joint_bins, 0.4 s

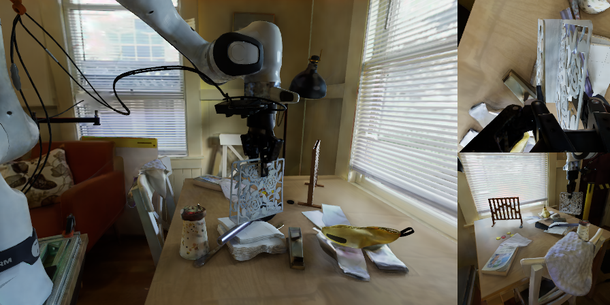R joints -12 4 8 -120 -3 123 -11, 552 -40 253, -1 -3 -100, -17 98 -3, 35. Camera 250 -526 424, 39 89 -21, 92 -40 1

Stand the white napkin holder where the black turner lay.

113 130 111 98 127 159 156 0
